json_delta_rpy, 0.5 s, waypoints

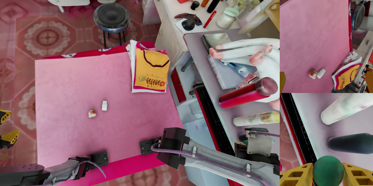R -45 -442 323, 33 -59 -74, -29 -81 51, 30. L 235 408 204, 66 -37 -65, 61 -25 75, 93. Camera 87 -19 776, 29 -17 -94, -22 -97 11

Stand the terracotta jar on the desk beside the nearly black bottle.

{"right": {"position": {"x": -50.5, "y": -57.8, "z": 21.3}, "rotation": {"roll": 8.6, "pitch": -27.7, "yaw": -19.6}, "grip": 0.00}, "left": {"position": {"x": 0.1, "y": -0.2, "z": 0.0}}}
